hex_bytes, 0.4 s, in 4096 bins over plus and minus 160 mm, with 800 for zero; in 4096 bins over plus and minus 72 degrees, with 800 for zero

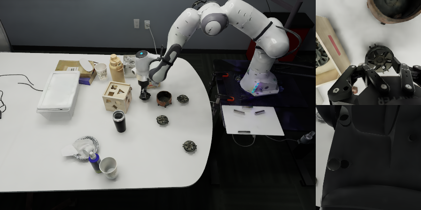R -88 1104 1002, 1 100 0, -9 0 -100, 59. Camera 1140, 0 77 64, 100 0 0

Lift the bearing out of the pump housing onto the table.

7F980580D7FC802801211
